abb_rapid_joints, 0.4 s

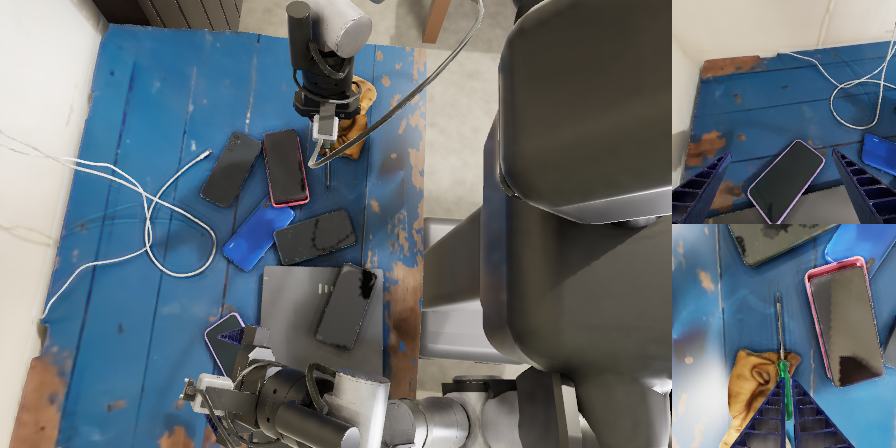R joints -29 -70 30 -116 -77 78 -138, 304 -244 92, 0 29 -96, 100 2 1, 8. L joints -8 8 7 -137 14 83 92, 441 220 199, 81 -12 -58, -14 -99 0, 103. Camera 257 132 917, 1 -22 -97, -100 -8 1
T_ROB_R: MoveAbsJ [-28.6,-69.7,30.3,-116.1,-76.8,77.8,-138.4], vmax, fine, tool0;
T_ROB_R: g_MoveTo 8.4;
T_ROB_L: MoveAbsJ [-8.1,8.3,7.2,-137.2,14.2,82.8,92.4], vmax, fine, tool0;
T_ROB_L: g_MoveTo 103.4;

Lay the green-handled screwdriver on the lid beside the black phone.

T_ROB_R: MoveAbsJ [-23.8,-70.3,31.1,-109.9,-75.9,73.1,-147.1], vmax, fine, tool0;
T_ROB_R: g_MoveTo 30.0;
